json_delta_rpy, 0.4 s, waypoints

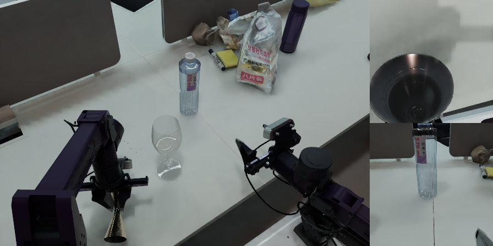R 246 -286 149, 100 2 -8, 1 -100 -4, 88. L 297 86 59, -30 10 -95, -49 -87 6, 20. Camera -74 127 768, 55 -35 -76, -54 -84 0

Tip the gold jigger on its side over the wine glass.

{"right": {"position": {"x": 0.0, "y": 0.0, "z": 0.1}}, "left": {"position": {"x": 0.3, "y": 11.7, "z": -22.0}, "rotation": {"roll": 5.1, "pitch": 1.8, "yaw": -3.3}, "grip": 0.00}}
